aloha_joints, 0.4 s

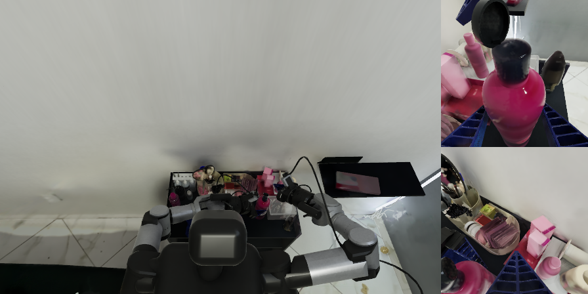R joints -53 -103 78 -108 -15 -15 -21, 443 -312 240, 67 52 -53, 61 -80 -1, 0. L joints -62 16 -72 -73 78 12 115, 376 -259 152, 20 -90 -38, -98 -21 0, 67. Camera -113 -26 1412, 56 -1 -83, 0 -100 1
[-1.082, 0.278, -1.248, -1.271, 1.354, 0.215, 2.012, 0.64, -0.928, -1.792, 1.362, -1.881, -0.262, -0.261, -0.374, 0.00]

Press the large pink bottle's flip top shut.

[-1.082, 0.278, -1.248, -1.271, 1.354, 0.215, 2.012, 0.57, -1.205, -1.784, 1.498, -1.778, 0.181, -0.501, 0.018, 0.00]
